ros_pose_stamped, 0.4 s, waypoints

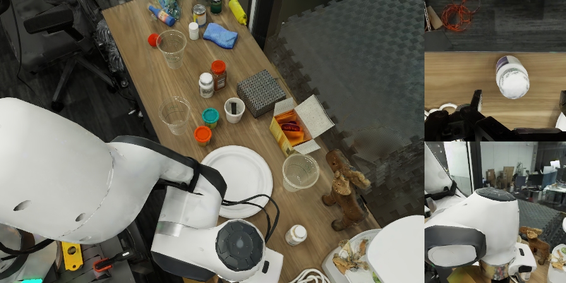R 432 -225 114, 0 0 -100, 0 100 0, 81. Camera 364 -270 948, 18 38 -91, 90 -43 0
pose: {position: {x: 0.4316, y: -0.2248, z: 0.1138}, orientation: {x: 0.002, y: 1.000, z: 0.001, w: 0.001}}
gripper: {position: 0.0808}

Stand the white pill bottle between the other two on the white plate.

pose: {position: {x: 0.4301, y: -0.2271, z: 0.0429}, orientation: {x: 0.001, y: 1.000, z: 0.001, w: 0.002}}
